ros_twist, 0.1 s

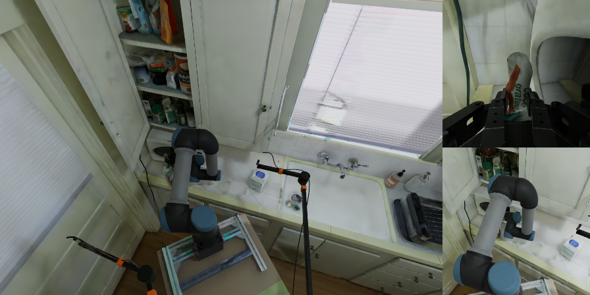R 668 51 149, 62 70 -34, 75 -67 -1, 24. Camera -411 96 1433, 60 -27 -75, -41 -91 0

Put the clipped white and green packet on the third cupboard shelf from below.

twist: {linear: {x: -0.060, y: 0.017, z: 0.161}, angular: {x: 0.00, y: 0.00, z: 0.00}}
gripper: {position: 0.000}
